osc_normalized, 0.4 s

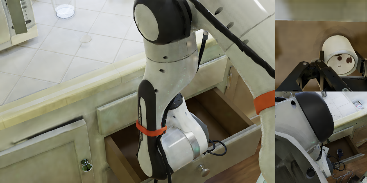R 381 -157 -313, 12 -8 -99, 44 90 -2, 54. Camera 40 468 757, 37 -57 -73, -84 -55 0

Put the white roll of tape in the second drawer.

[-0.004, 0.000, 0.001, -0.003, -0.002, -0.004, 0.67]
